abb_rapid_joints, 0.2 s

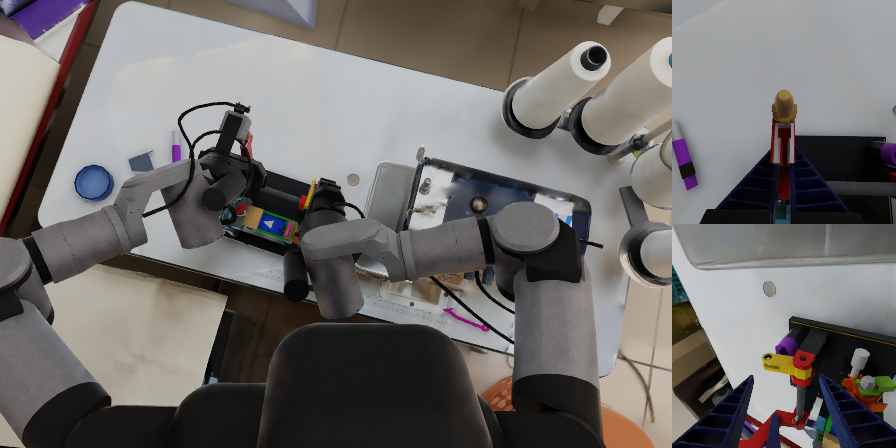R joints -71 -24 85 -104 -25 81 121, 379 35 116, 53 4 -85, -82 29 -50, 67. L joints -57 58 -74 -100 38 47 32, 464 166 100, 52 -18 -84, -32 -95 0, 12. Camera 145 -1 1159, 18 0 -98, 0 -100 0
T_ROB_R: MoveAbsJ [-71.4,-24.4,85.5,-104.4,-25.0,80.6,121.4], vmax, fine, tool0;
T_ROB_R: g_MoveTo 66.8;
T_ROB_L: MoveAbsJ [-57.3,58.4,-73.8,-100.5,37.9,46.9,32.4], vmax, fine, tool0;
T_ROB_L: g_MoveTo 11.8;

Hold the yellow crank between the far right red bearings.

T_ROB_R: g_MoveTo 67.9;
T_ROB_L: MoveAbsJ [-56.9,57.8,-74.2,-99.3,38.0,46.1,32.8], vmax, fine, tool0;
T_ROB_L: g_MoveTo 0.0;
